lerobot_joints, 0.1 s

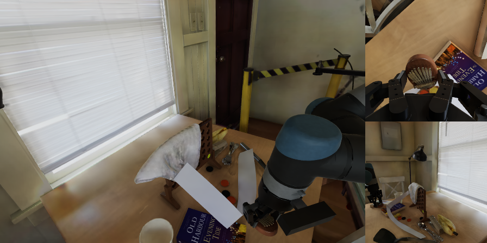R joints -183 -87 126 -134 -99 242, 454 70 133, 8 -15 -98, 91 41 1, 52. Camera 567 374 581, 20 -86 -48, -98 -17 -10
{"j1.pos": -183.4, "j2.pos": -86.9, "j3.pos": 125.8, "j4.pos": -134.0, "j5.pos": -98.7, "j6.pos": 242.2, "grip.pos": 61}

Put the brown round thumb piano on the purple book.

{"j1.pos": -175.4, "j2.pos": -74.2, "j3.pos": 112.2, "j4.pos": -123.6, "j5.pos": -104.0, "j6.pos": 279.6, "grip.pos": 14}
